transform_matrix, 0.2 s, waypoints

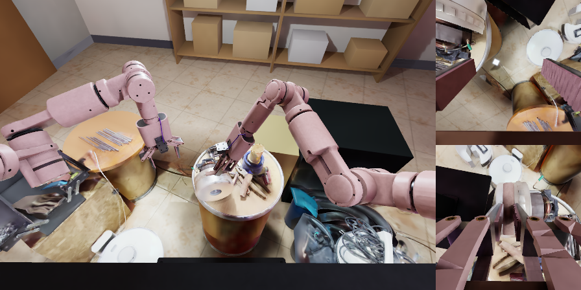R 458 9 186, -8 42 -90, 98 19 0, 14. L 490 190 190, -6 -4 -100, -50 87 0, 81. Base. Camera 62 1 778, 65 1 -76, 0 -100 -1
right matrix: -0.169 0.982 -0.080 0.458 0.887 0.187 0.422 0.009 0.430 0.000 -0.903 0.186; gripper: 0.014
left matrix: -0.864 -0.499 -0.064 0.490 -0.498 0.866 -0.039 0.190 0.075 -0.002 -0.997 0.190; gripper: 0.081
base: 0.000 0.000 0.000

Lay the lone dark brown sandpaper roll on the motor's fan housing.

right matrix: -0.169 0.982 -0.080 0.458 0.887 0.187 0.422 0.019 0.430 0.000 -0.903 0.188; gripper: 0.007
left matrix: -0.865 -0.497 -0.071 0.490 -0.496 0.868 -0.026 0.190 0.075 0.012 -0.997 0.190; gripper: 0.080
base: 0.000 0.000 0.001
